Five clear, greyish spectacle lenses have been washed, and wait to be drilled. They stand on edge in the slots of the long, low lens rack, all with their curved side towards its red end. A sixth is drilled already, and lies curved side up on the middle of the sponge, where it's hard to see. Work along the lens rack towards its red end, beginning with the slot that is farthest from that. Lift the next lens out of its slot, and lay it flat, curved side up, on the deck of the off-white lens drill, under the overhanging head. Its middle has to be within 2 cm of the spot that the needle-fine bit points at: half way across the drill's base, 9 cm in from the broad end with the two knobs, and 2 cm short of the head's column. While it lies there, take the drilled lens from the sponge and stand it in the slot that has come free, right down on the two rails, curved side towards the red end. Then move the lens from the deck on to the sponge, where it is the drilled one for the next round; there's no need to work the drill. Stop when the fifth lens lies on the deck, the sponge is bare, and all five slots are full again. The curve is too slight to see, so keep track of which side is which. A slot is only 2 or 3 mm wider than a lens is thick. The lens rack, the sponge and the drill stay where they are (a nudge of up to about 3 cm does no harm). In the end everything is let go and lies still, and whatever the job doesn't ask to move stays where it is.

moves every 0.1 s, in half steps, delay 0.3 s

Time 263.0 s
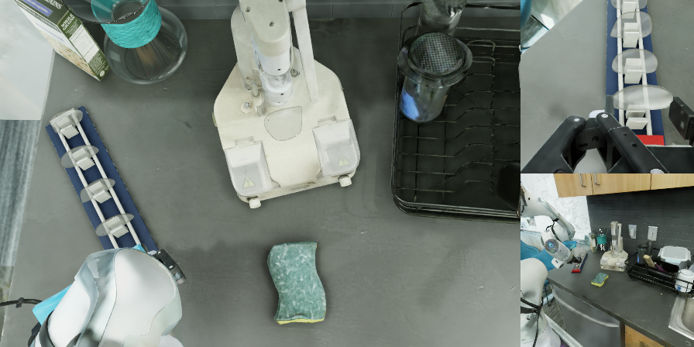C571 R432706293462567564587501550057e470575190

R506528509504502493490
R505528510504502493490
R506526509504502493490e409540461
R507528507503502495490e409542461
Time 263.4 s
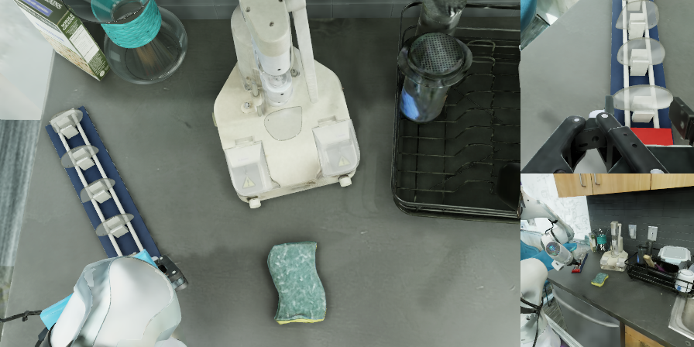C571 R432709292461567563586503551057e467577189

R508528505502504494490
R512524503503504492490
R512518503503504492490
R512514503502502494490
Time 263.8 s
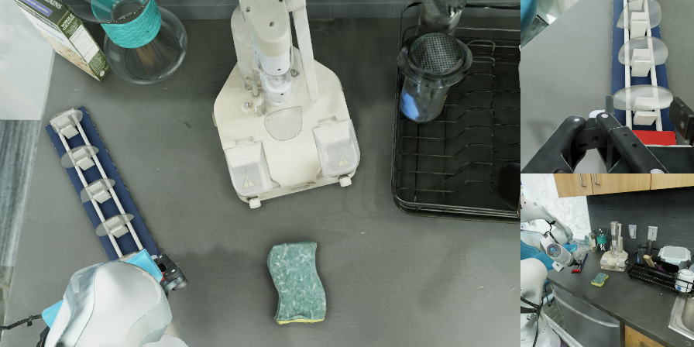C571 R431711292460566563586503551057e462579187

R512510503502504494490
R514508504e460522477
R512508503503502495490
R512508503503502495490
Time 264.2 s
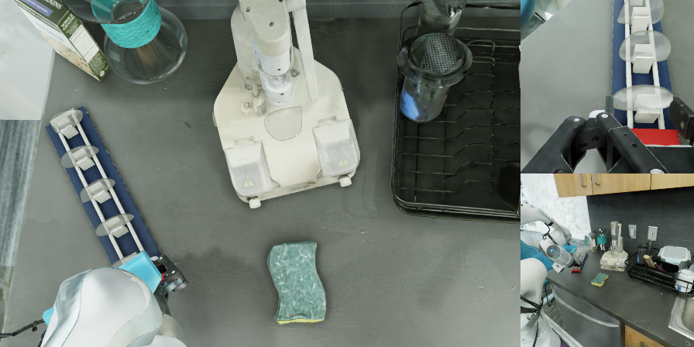C571 R431712292461567563586502551057e457581186

R512508503
R511506502
R509504501
R506500499
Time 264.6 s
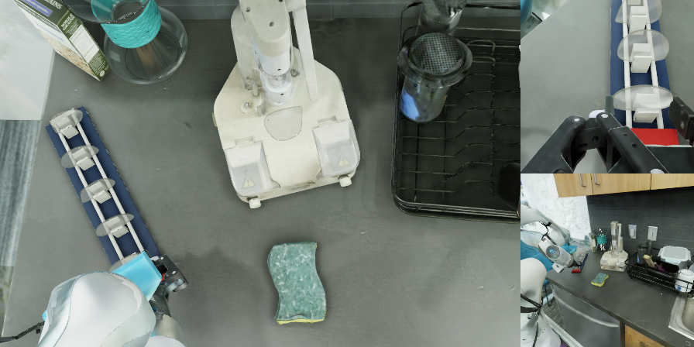C571 R432713293463567565587500550057e454582184

hold
hold
R498498496
R498498496
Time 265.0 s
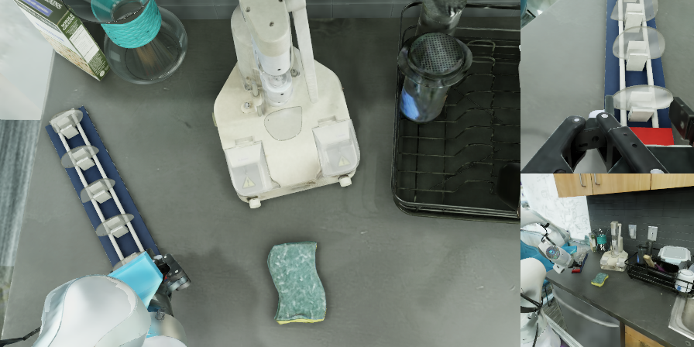C571 R433713293464567565587498550057e451584182

R496498495
R495498497
R495498497499500502525
R495498497499500502525
R495496497499500502525
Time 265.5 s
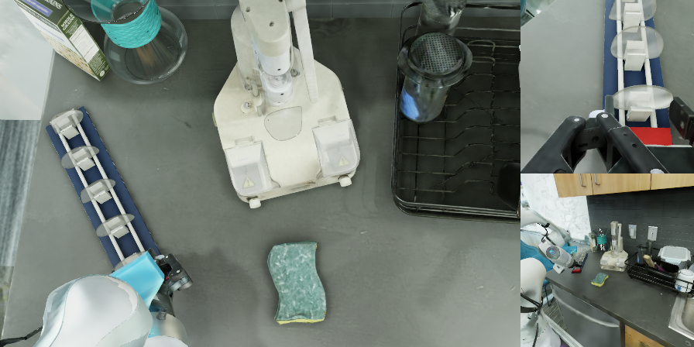C571 R433714293464567565587498550057e451584182

R496496500499500502519e493504488
R493482503499498502506e497500482
R492470505
R492446505506498502500
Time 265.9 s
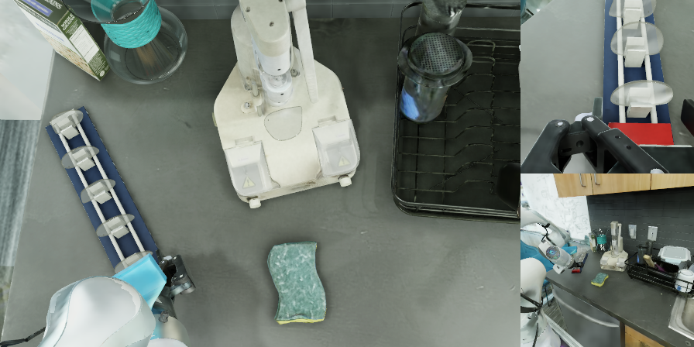C571 R433714292464567565587500549082e452583182

R493430503511500505500
R496416500516500508500
R498410496520500510500e521490419
R499412494521498511500e506502406
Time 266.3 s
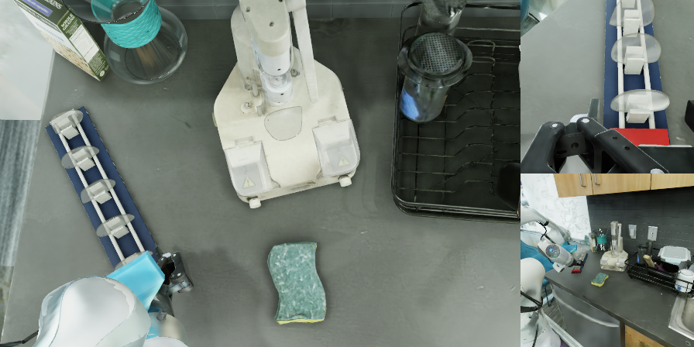C571 R433708293463565566587500550082e454582179

R495414497526498512500
R493414503524500511500
R495410508525502509500
R492420516523502505500e460538408
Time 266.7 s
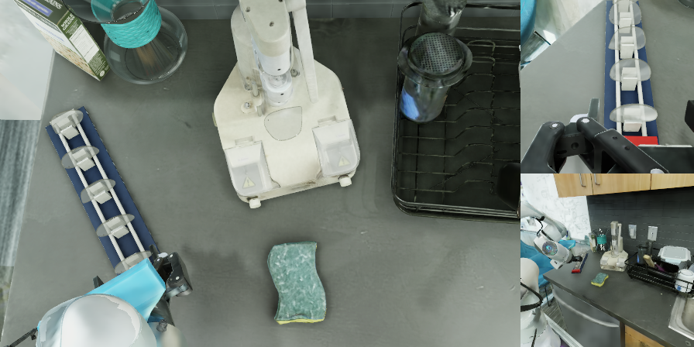C571 R434699290459559569586502550082e459579171

R488432519519502503500e454540420
R487444520518502502500
R487450520516502501500
R487454520516500501500
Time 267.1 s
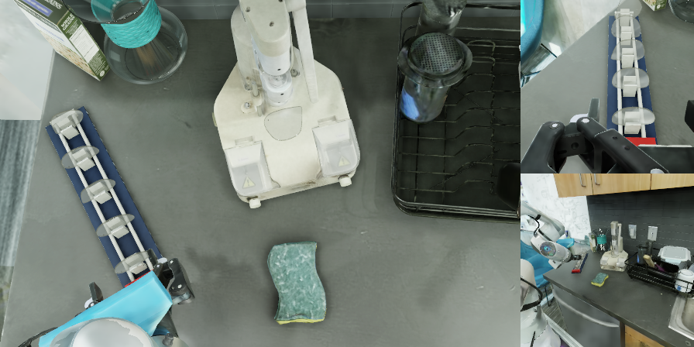C571 R435694289457555571586503550082e461579165

R485458519513500501500
R489462517513500499500
R494468513511500498500
R498474511509502497500
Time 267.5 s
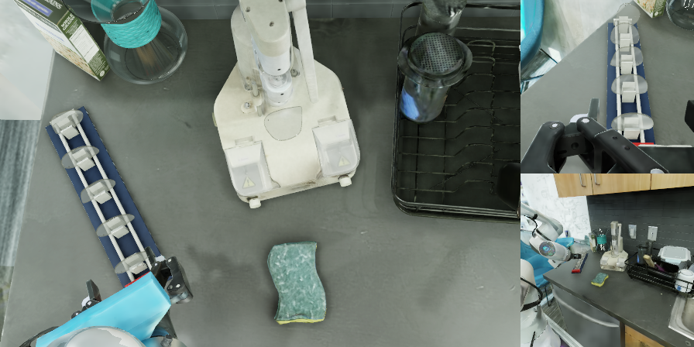C571 R434691290456553573586503550082e459580161

R501482510507502497500
R503490507
R502498504
hold
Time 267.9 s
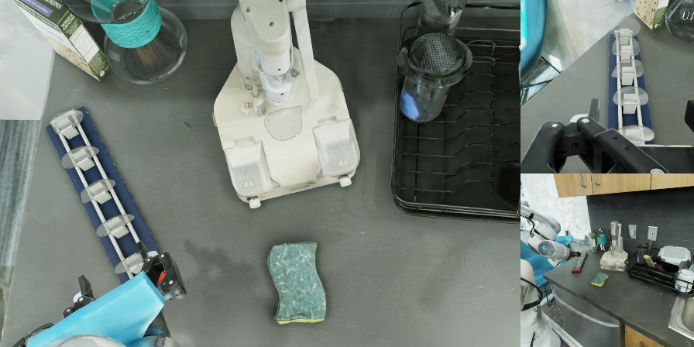C571 R433688291456550575587501550082e456583157

R502504501
R502506501
R502506501
R502506501
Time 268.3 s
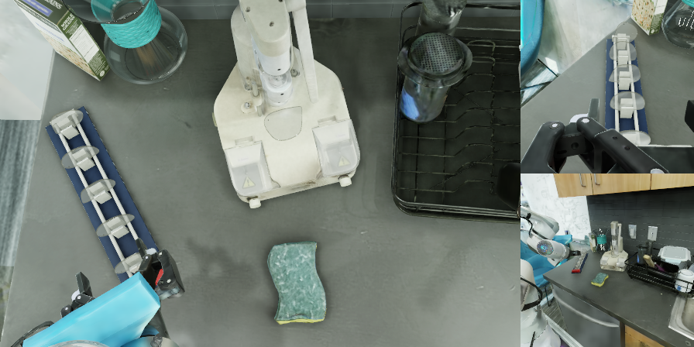C571 R433687291457549576587499550082e455584156

R502506501
R502506501
R502506501
R500506500
R498504499
R497504501
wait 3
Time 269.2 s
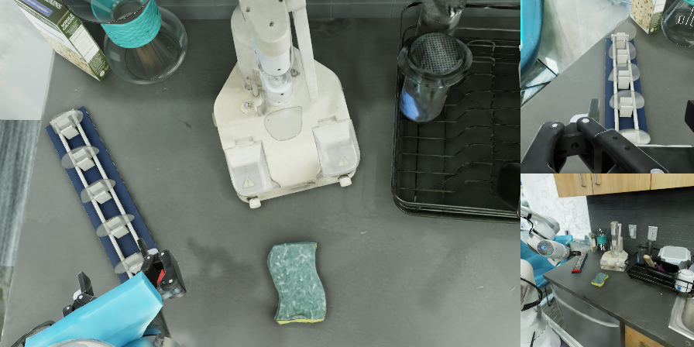C571 R433687291457550575587500549082e455584156

R499498502
hold
hold
hold
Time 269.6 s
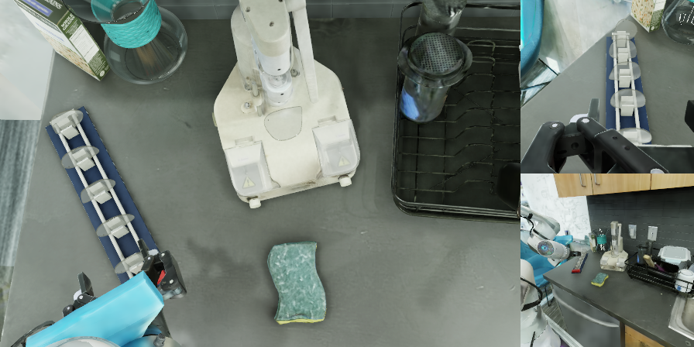C571 R433688291457550575587501549082e456583157

hold
hold
hold
hold
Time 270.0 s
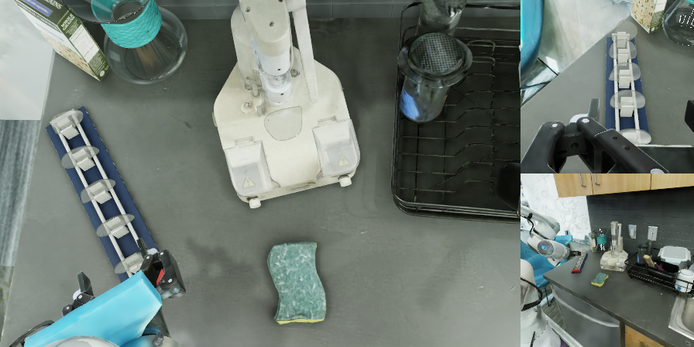C571 R433687292457550575587500550082e456583157

hold
hold
hold
hold
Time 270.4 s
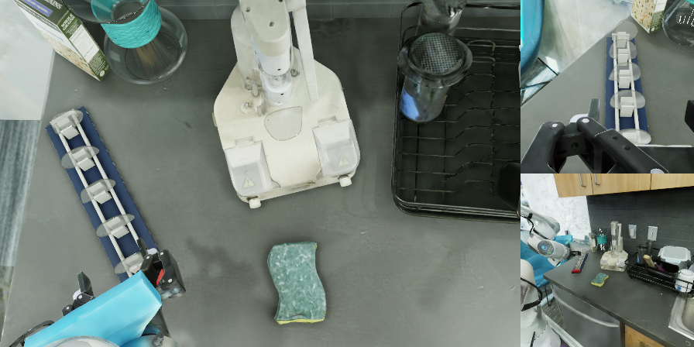C571 R433687292457550575587500550082e456583157

hold
hold
hold
hold
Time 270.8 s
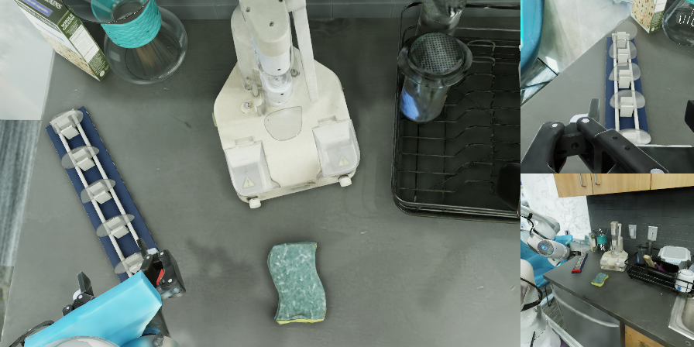C571 R433687292457550575587500550082e456583157

done
